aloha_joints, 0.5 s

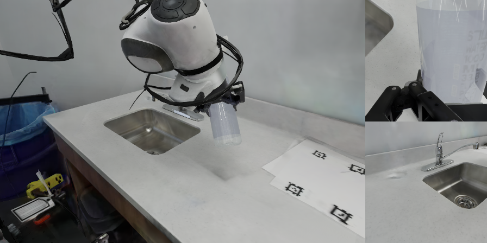R joints 1 -6 -24 -136 63 159 65, 560 -226 176, 68 9 -73, 45 -83 32, 65. Camera 78 -481 404, 69 57 -44, 64 -77 0
[0.012, -0.098, -0.426, -2.382, 1.105, 2.775, 1.138, 0.78]

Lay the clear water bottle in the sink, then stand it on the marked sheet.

[-0.059, 0.133, -0.505, -2.154, 1.599, 2.602, 0.861, 0.30]
